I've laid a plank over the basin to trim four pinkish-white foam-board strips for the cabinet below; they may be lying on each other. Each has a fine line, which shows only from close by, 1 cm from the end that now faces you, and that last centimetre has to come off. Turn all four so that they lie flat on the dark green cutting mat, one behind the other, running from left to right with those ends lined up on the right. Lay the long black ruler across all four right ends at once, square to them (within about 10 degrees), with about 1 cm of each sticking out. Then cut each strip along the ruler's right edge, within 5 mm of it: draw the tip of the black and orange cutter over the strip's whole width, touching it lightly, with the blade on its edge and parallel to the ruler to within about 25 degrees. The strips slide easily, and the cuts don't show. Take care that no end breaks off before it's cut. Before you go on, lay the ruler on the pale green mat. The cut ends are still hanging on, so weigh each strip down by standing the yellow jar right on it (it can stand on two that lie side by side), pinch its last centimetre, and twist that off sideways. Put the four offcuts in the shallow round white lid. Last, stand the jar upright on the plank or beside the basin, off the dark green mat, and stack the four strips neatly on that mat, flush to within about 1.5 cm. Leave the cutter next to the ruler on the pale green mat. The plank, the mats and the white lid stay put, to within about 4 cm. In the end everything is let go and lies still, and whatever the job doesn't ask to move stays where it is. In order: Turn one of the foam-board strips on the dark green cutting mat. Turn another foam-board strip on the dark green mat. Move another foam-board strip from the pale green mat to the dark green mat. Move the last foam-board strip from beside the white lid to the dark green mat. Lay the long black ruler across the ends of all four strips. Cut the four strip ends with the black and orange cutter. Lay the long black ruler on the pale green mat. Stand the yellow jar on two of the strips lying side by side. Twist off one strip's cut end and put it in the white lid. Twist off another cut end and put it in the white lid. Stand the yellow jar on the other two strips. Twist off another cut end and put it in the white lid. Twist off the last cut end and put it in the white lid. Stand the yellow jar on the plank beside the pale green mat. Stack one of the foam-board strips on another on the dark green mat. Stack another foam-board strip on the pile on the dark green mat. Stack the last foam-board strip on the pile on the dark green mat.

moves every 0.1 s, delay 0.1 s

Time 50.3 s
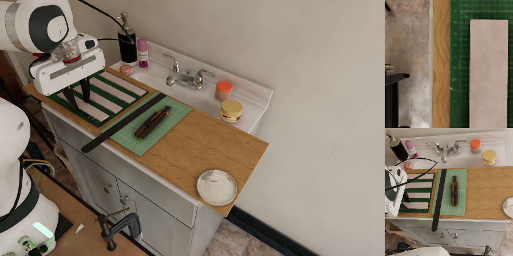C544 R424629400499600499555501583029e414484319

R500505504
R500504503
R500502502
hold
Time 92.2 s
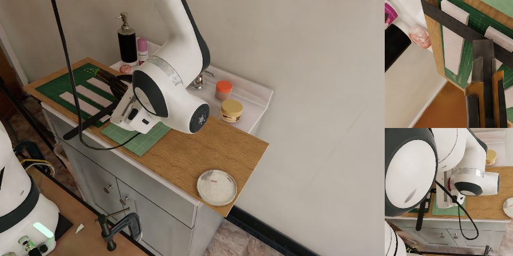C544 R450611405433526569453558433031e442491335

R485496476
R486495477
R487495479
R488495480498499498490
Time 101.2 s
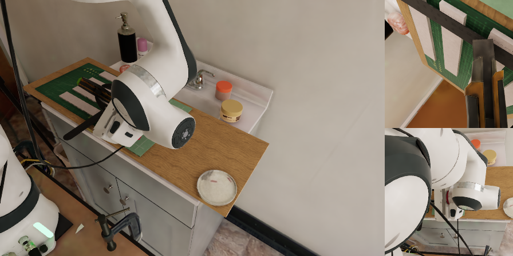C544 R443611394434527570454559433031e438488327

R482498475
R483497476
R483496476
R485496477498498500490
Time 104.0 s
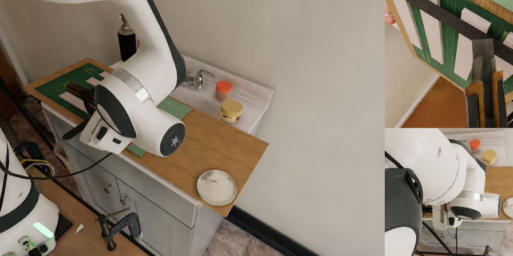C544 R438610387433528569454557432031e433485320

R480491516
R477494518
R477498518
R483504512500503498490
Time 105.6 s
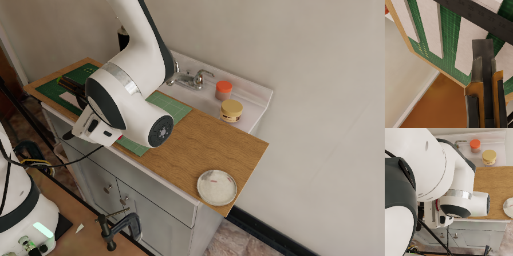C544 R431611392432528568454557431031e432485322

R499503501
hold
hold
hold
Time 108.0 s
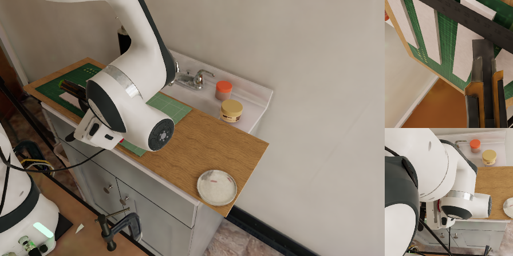C544 R432612391433529569455558432031e433486322

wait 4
R499496500
R497491501
R501486497
R507482493
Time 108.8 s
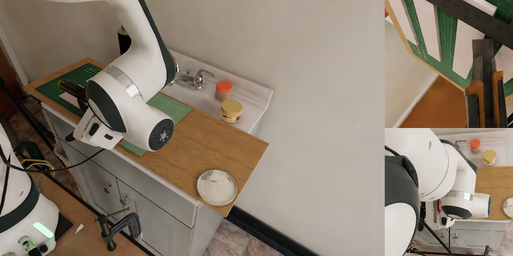C544 R432612390432528568455557431031e433486322

R515482490
R521484488
R520489489
R516494491
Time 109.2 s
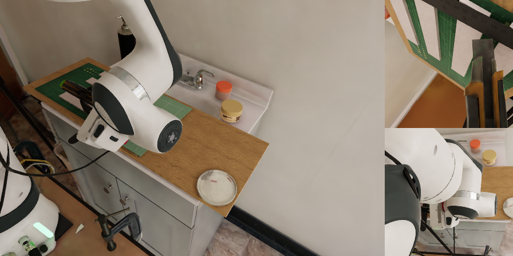C544 R437610386432528568455557431031e433486320

R509499496
R503503499
R500505501
R499507502
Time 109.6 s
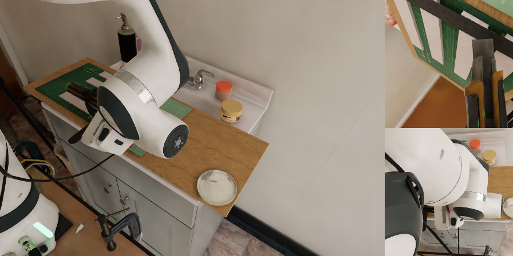C544 R439610385433528569454557432031e434486320

R499507502
R499507503
R499505503
R499505503
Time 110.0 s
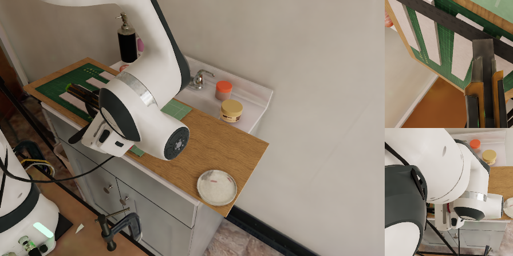C544 R439610385432528568454556431031e435486321

R499505503
R499505503
R499505503
R499505503
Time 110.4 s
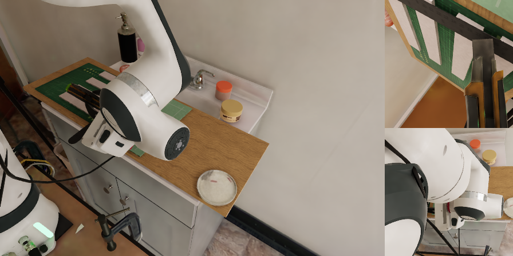C544 R439610385432528568454557432031e435486321

R499505503
R499505503
R499504503
R499504503
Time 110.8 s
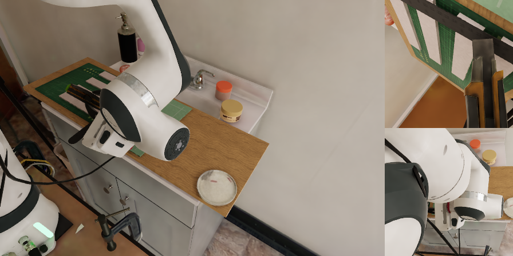C544 R439611385432527568455558432031e435486322

R499504503
R499504502
R499504502
R499504500
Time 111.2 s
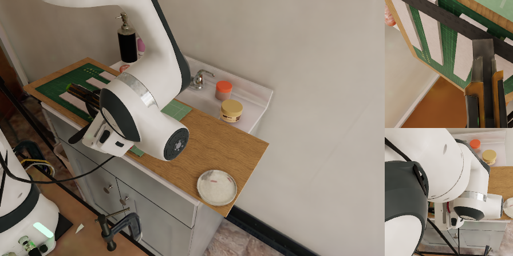C544 R439611386433527569454558433031e435486322

R499504500
R499504500
R499504500
R499504500
R499504500
R499504500
R499501500
R499497500
R500494499
R501491498
R504491497
R507492495
R507492495
R507494495
R506497494
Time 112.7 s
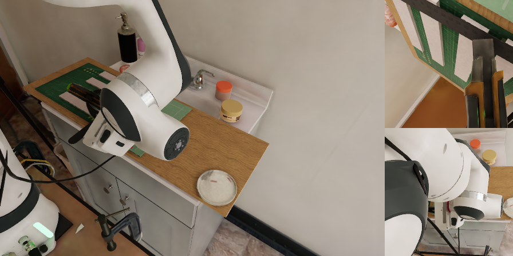C544 R440611386433527569454558433031e436486322

R505499494
R505501494
R505503495
R504504495
R504504495
R504504495
R504504495
R504504495
R504504495
R504504495
R504504495
R504504495
R504504495
R504504495
R504504495
R504504495
R504504495
R503501496
R502498497
R501494498
R501490499
R501487498
R501484498
R502485497
R503486496
R504487495
R505488494
R504488494
R504488494
R504488494
R504488494
R504488494
R504488494
R503488496
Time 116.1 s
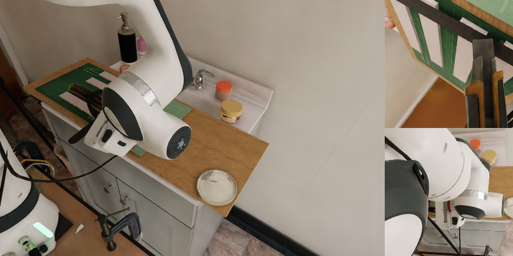C544 R441611385432529568455556431031e435486321

R502488498
R500490500
R497494500
R495497500
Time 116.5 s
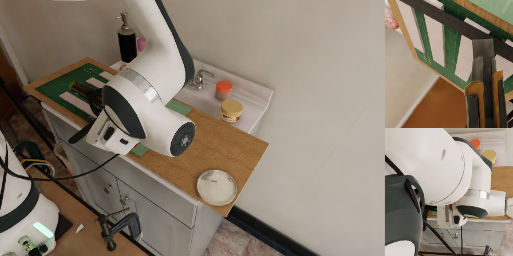C544 R443608384433529568455557431031e433485319

R495500499
R496501499
hold
hold
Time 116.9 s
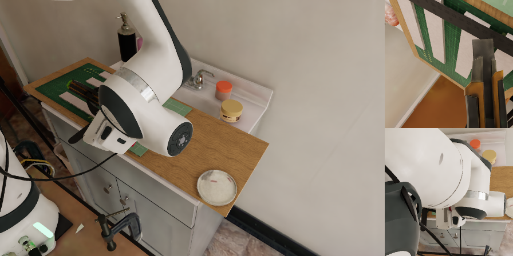C544 R441608384433529568454557431031e432485318

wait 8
R501503501
R501505501
R501507501
R501509501
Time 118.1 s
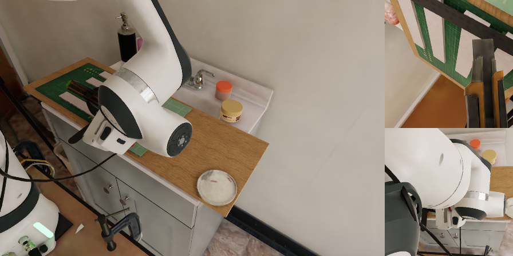C544 R441607384433528568455557432031e432485318

R501511501
R501513501
R501515502
R502515503
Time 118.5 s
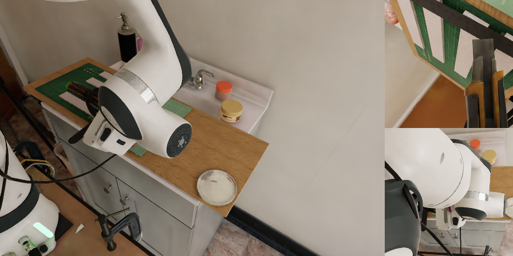C544 R441608384433528568455558432031e433485318

R503513503
R504511504
R505509505
R505508506
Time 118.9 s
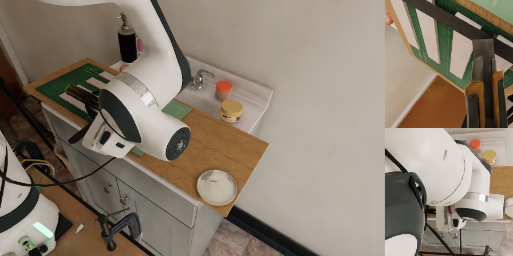C544 R440610383432528568456558431031e434486320

R505507506
R504507505
R502506504
R500504503
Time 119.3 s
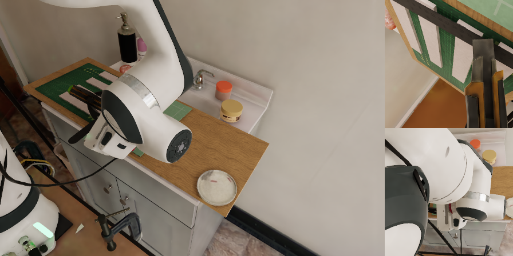C544 R442611384434528569454557432031e436486322

R498501503
R497499503
R497498502
R498498501
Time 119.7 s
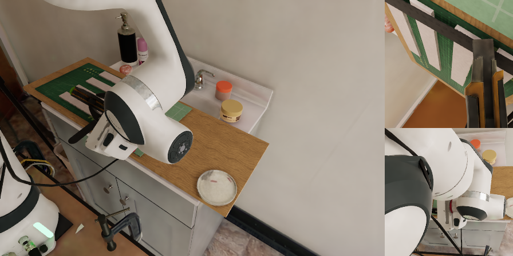C544 R441612384433528568454557432031e437487323

R499498500
R500498500
R500498500
R500498500
R500498500
R500498500
R500498500
R500498500
R500498500
R499498500
R498498501
R497498502
R496498502
R495498502
R493499502
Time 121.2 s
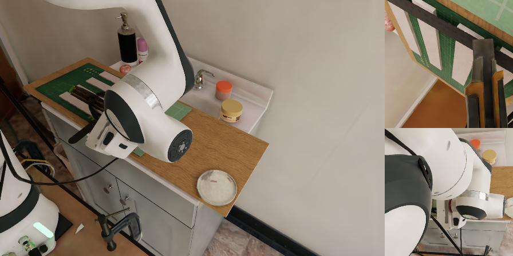C544 R441612385433528569454557432031e437487323

R492499503
R492499503
R491500502
R492500502
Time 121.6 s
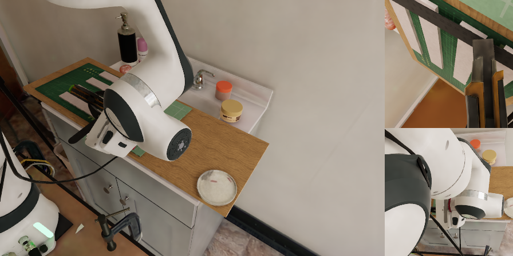C544 R440612386433528569455558432031e437487324

R493500501
R493500500
R494501500
R494501499
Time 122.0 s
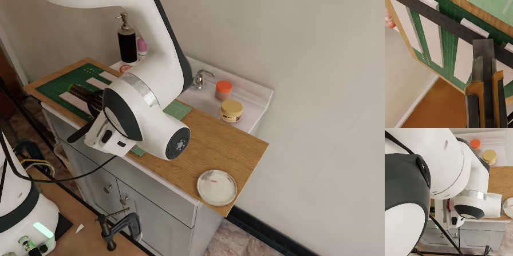C544 R440611386433527569454558432031e436487323

R495501499
R496501499
R497501500
hold
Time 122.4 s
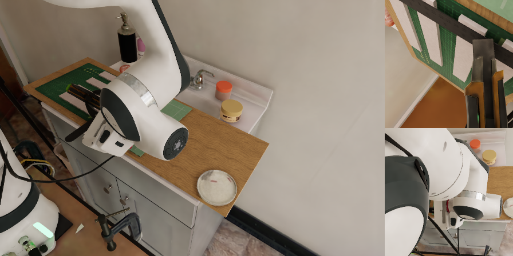C544 R439611386433528569454558432031e436486323

hold
hold
hold
hold
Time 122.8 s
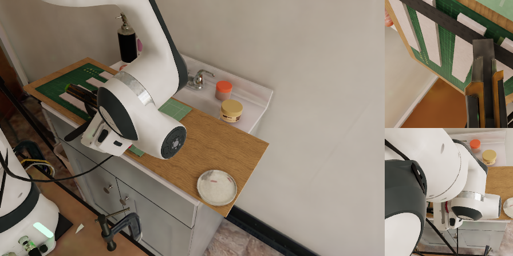C544 R438611386433528569455558432031e435486322

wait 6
R500501501
R499501501
R498501501
R498501501
hold
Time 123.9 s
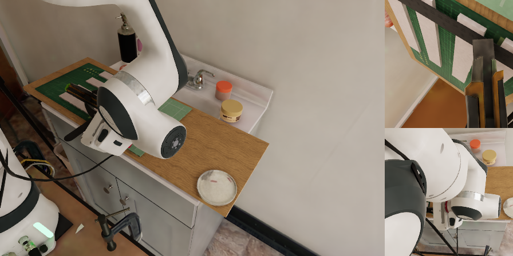C544 R438611387433528568455557432031e435486322

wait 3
R500496499
R501492498
R505487504
R509482508
R512484514
R515487519
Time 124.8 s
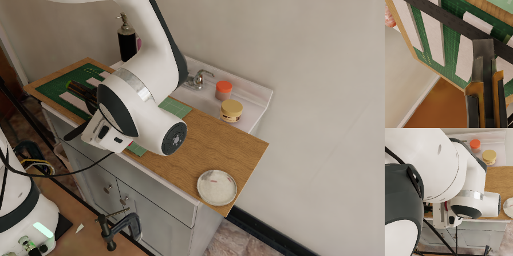C544 R439609388433528569454557432031e434486321

R514494519
R512499517
R509505511
R507510507
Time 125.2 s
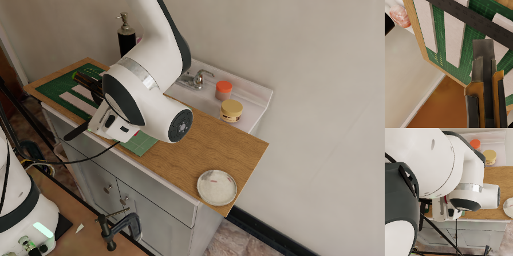C544 R442606393434529569454558432031e433485321

R506513503
R505514502
R505513501
R506511501
